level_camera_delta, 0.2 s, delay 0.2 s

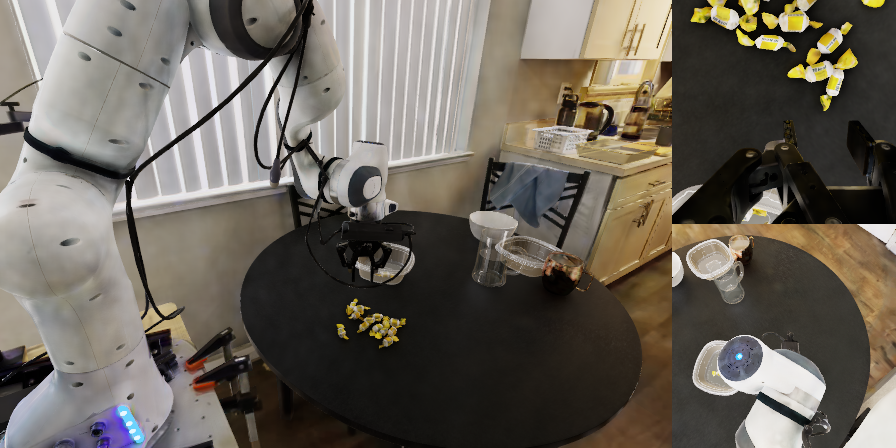R 73 502 787, -1 100 -4, -100 -1 3, 42. Camera 583, 0 41 91, 100 -1 0

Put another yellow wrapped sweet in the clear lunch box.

R457530392504479499499
